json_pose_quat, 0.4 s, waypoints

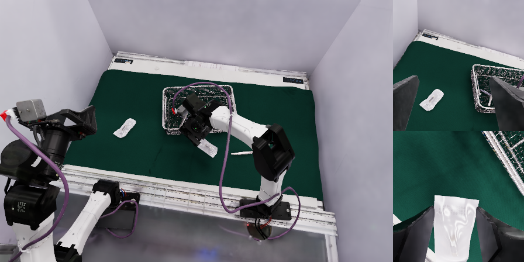R 258 -23 96, 13 28 -95, 84 -54 -5, 49. L 157 310 433, 100 7 3, 6 -97 23, 86. Camera -159 -41 932, 48 3 -88, 6 -100 0
{"right": {"position": [0.258, -0.023, 0.096], "rotation": [0.096, -0.869, -0.468, -0.125], "gripper": 0.049}, "left": {"position": [0.157, 0.310, 0.433], "rotation": [0.060, 0.689, 0.106, 0.715], "gripper": 0.086}}

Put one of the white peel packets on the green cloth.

{"right": {"position": [0.240, -0.027, 0.060], "rotation": [0.087, -0.892, -0.406, -0.177], "gripper": 0.044}, "left": {"position": [0.157, 0.310, 0.434]}}
